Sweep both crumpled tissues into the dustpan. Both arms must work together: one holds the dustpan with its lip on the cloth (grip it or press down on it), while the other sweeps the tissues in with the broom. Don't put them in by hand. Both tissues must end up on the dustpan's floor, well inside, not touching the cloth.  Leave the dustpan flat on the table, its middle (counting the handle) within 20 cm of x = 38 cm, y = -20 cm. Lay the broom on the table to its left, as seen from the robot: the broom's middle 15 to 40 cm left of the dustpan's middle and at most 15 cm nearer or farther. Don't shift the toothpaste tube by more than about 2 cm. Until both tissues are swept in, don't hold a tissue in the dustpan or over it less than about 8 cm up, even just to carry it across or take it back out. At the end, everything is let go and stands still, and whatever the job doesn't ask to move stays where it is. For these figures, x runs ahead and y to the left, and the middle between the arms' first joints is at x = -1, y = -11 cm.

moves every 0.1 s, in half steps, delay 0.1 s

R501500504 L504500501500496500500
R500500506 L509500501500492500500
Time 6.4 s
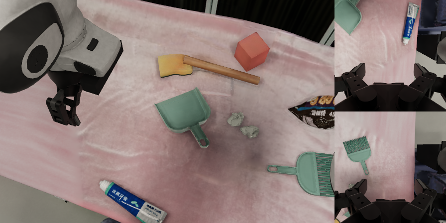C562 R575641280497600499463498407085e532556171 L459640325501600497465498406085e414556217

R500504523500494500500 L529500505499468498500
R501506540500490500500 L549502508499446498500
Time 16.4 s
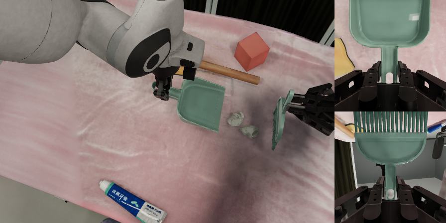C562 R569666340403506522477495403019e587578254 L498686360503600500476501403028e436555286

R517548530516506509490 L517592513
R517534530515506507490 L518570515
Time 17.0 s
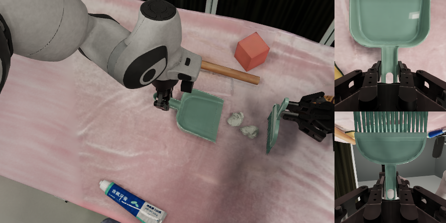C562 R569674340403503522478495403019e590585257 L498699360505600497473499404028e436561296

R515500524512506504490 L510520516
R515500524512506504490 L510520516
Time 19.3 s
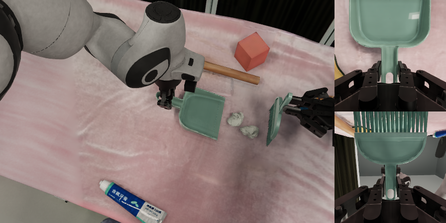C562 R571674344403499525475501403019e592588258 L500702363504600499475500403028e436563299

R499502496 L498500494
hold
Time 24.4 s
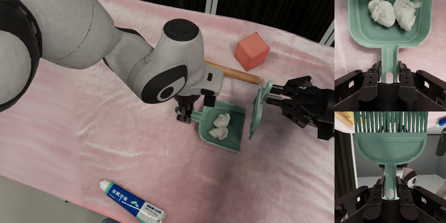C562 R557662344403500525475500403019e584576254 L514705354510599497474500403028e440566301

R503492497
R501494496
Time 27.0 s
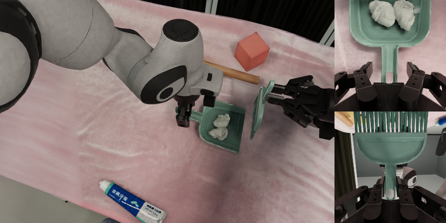C562 R557661344403500525475499403019e584575253 L514705354510599498474500403062e441565301

hold
hold
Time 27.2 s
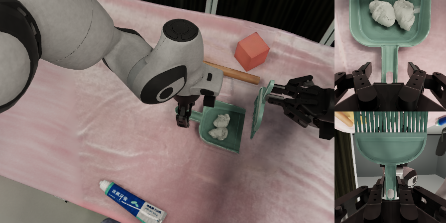C562 R557661344403500525475499403019e584575253 L514705353510599498474500403063e441565301

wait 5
R501492502 L500500500
R501482502
R496448501501502497490 L500474500
R492418503 L500448500
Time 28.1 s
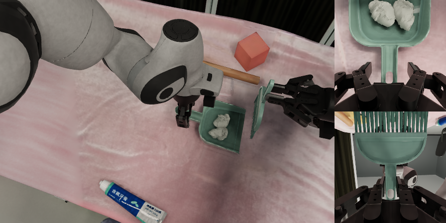C562 R557660344403501525475500403019e584575253 L514705353510599498474500403063e440565301

R461410510495502485490 L494402502
R431410516491502474490 L485364499
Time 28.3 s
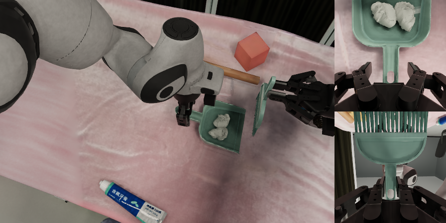C562 R557656344403502524476502403019e581572251 L514702354511599498475501403063e440564299

R382444527483502453490 L446360509497502503521
R346472533479504440490 L411372519499504504521
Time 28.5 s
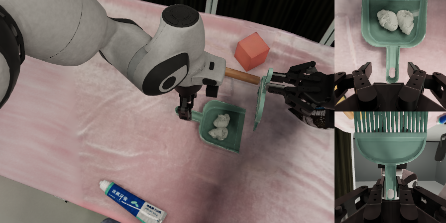C562 R553650346404510524476502403019e576566248 L514693355512599498476501403064e438560294

R323502533477504430490 L366416530499504503520
R316522527476502426490 L339454536496504501507
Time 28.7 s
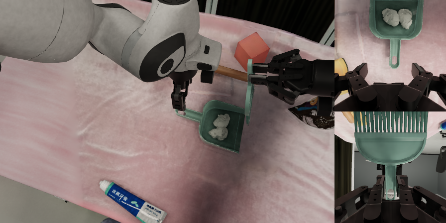C562 R541648350407527525475502403019e567560244 L508683358511599499477502403081e436556286

R321540523474500422490 L325482539496504499500
R331550526475500424490 L326494541496504499500
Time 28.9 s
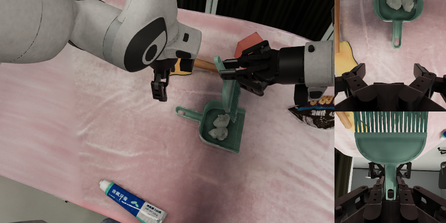C562 R526650353415547523475502403019e557556240 L495680363509600500477502403084e435553281

R338562534477502423490 L330496541495506498500
R341572542478502425490 L335494544495506498500
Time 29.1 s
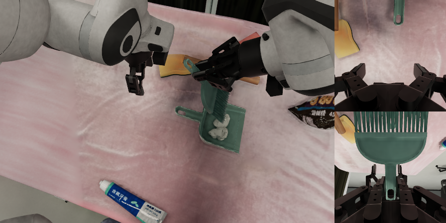C562 R512654354427566519476501403019e550554238 L481680367509600500477502403084e433552279

R338580551478504427490 L338490545494506496500
R332588566480504431490 L341488548494506496500
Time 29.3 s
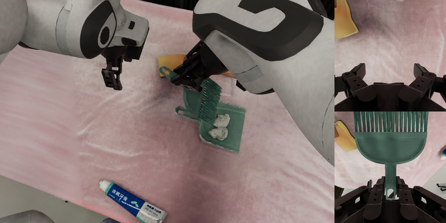C562 R500658353444582514477501403019e545555239 L466680371508600500477501403084e430552279

R331606579480506433490 L345486553495506493500
R332624589478506431490 L347486559495506493500
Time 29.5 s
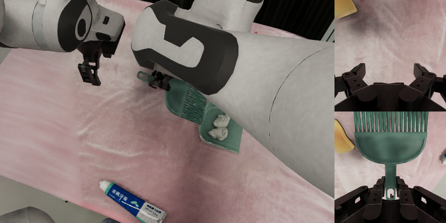C562 R487662354462592511477502403019e539557244 L452680375507600499477501403084e427552279

R353642588480506439490 L354490560495506493500
R376652587481506445490 L361496562495506491500e451524547
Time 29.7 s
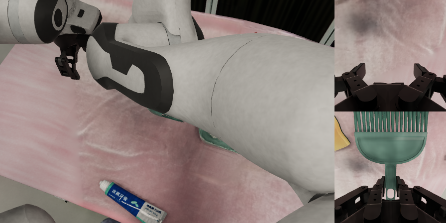C562 R474669356479597506478501403019e532563252 L439678378507600500478501403084e425552279

R422652579489506462490 L392504555495508491500e456526550
R460644567493508473490 L421510547494510494500
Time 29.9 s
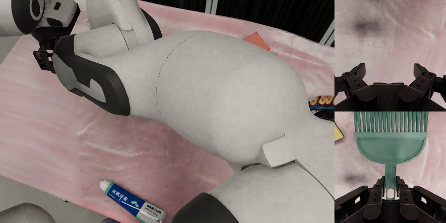C562 R464679359492600502478500402019e523572260 L427677382507600500479502402084e422553280

R492632556495508485490 L468512535494510494500
R509618543497508491490 L498510524494510494500
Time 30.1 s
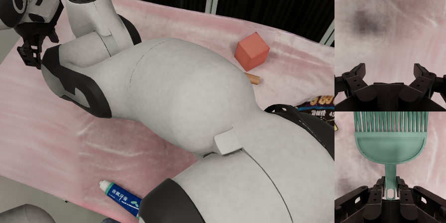C562 R460689362497600501479500402019e517581266 L419677385507600500479502402084e419554282

R513600536498508494490 L512508517494510494500
R507590531501508496490 L513506512496510495500
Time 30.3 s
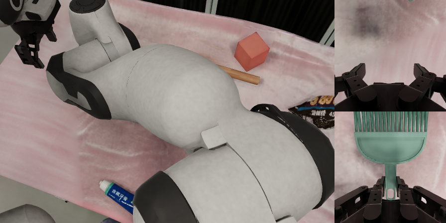C562 R460697363499600499478499402019e516586269 L418677386508600500479501402084e418555284

R501572527501506497490 L510506511496510495500
R499560526501506497490 L508506510496508495500
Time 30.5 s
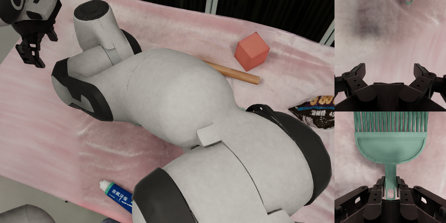C562 R461702363499600499478499403019e515589270 L419677386508600499478501402084e418555284

R499546526501506497490 L507506508496506495500
R499538526503506497490 L505506509497504497500
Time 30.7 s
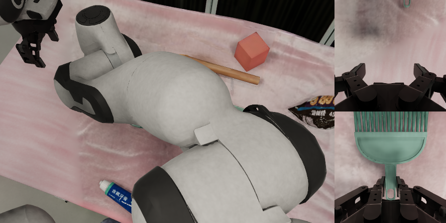C562 R461705363499600498478498403019e515590271 L419677386509600498476500403084e418555285

R499530526503506497490 L504504505
R500528523503506497490
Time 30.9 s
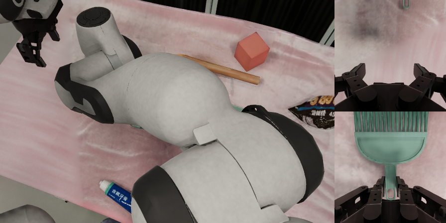C562 R461706364499600499478499403019e515591271 L419678387510599497475500403084e417556286

R500526523501506497537
R500526523501506496537 L499496498
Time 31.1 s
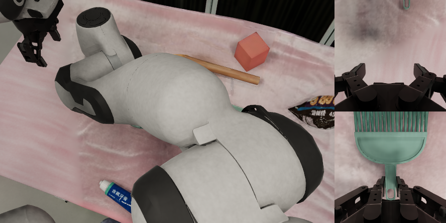C562 R461706364499600499478499403019e515591271 L420678387510599497475499403084e417556287

R500526523501506496537 L499496496
R499526522501506496528 L499496496
